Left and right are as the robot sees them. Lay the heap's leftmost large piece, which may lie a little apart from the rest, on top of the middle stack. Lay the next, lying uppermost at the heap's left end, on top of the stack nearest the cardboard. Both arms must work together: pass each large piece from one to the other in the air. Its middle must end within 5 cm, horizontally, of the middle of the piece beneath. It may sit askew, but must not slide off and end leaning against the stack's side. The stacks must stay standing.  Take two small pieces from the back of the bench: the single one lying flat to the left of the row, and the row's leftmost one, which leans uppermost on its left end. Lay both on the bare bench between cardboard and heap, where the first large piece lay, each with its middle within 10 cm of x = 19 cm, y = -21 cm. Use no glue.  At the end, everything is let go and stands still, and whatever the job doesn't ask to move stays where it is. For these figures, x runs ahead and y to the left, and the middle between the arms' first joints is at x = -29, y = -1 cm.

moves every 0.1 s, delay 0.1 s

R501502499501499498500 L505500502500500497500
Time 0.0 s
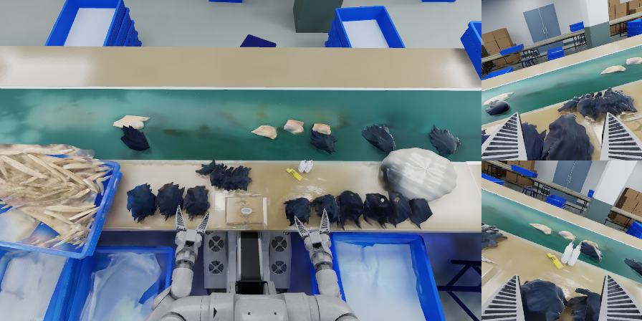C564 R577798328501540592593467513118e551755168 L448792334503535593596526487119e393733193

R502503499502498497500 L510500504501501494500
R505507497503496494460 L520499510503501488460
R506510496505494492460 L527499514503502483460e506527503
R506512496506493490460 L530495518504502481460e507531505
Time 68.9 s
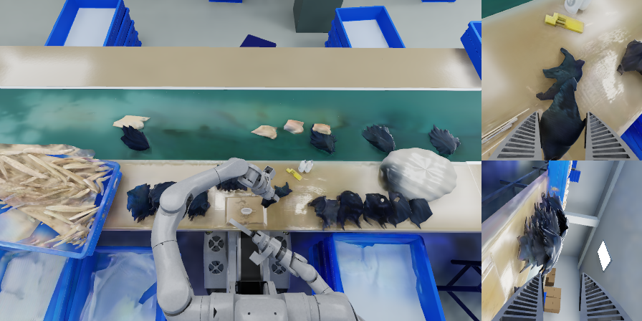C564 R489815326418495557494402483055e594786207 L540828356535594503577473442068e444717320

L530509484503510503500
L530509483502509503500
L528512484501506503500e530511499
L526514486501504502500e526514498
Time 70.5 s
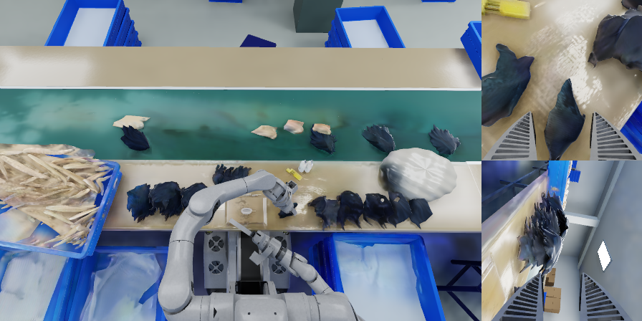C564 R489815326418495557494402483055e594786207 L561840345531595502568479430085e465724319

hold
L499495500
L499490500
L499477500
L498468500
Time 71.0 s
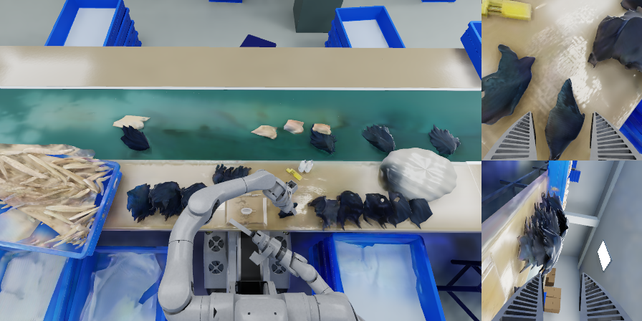C564 R489815326418495557494402483055e594786207 L560838345531595502569479430085e464723320

L497468501
L497472501
L498482500
L498490500
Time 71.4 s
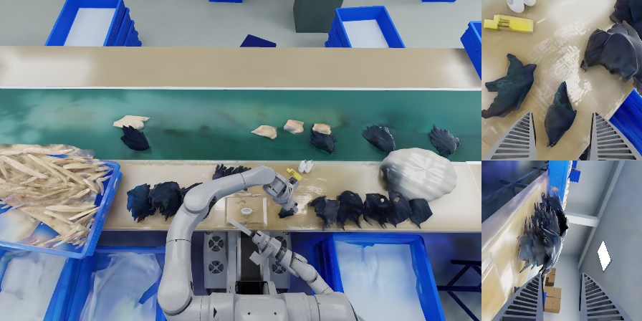C564 R489815326418495557494402483055e594786207 L560827345531595502569479431085e462718320

L499495499
L500497499
L500498499
L500498499
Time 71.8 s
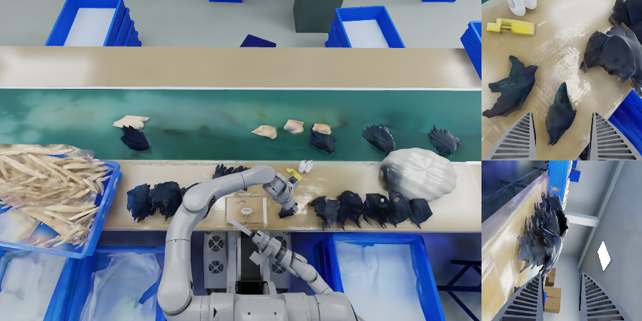C564 R489815326418495557494402483055e594786207 L559826345531595502569479430085e461717320

L500498499
L500498499
hold
hold
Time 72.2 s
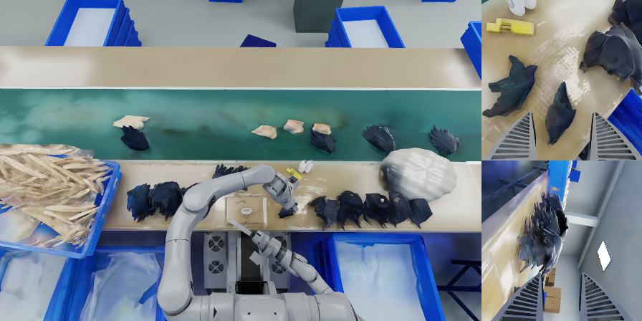C564 R489815326418495557494402483055e594786207 L559826345531595502568479430085e461717320

hold
hold
hold
hold
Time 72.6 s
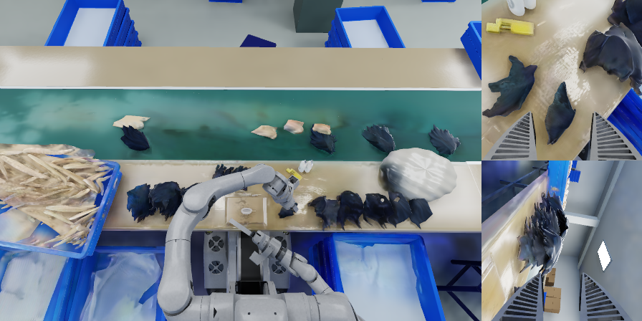C564 R489815326418495557494402483055e594786207 L559826345531595502568479430085e461717320

hold
hold
hold
hold
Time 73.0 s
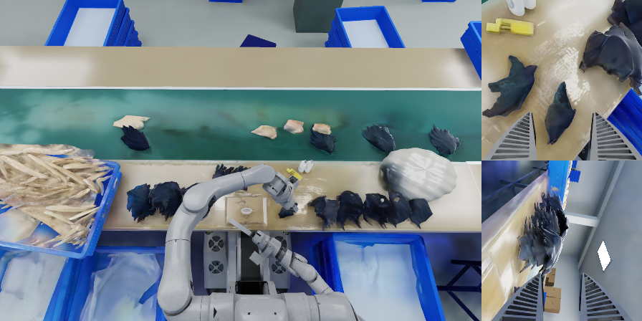C564 R489815326418495557494402483055e594786207 L559826345531595502568479430085e461717320

hold
hold
hold
hold
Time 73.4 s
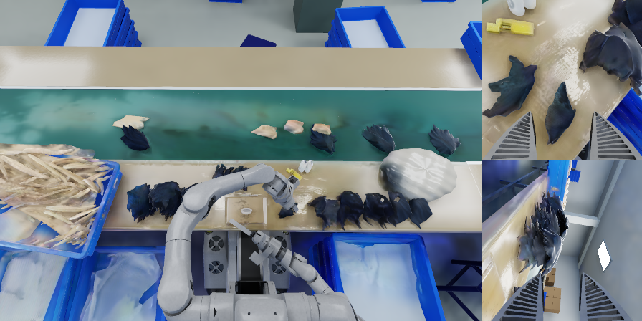C564 R489815326418495557494402483055e594786207 L559826345531595502568479430085e461717320

done
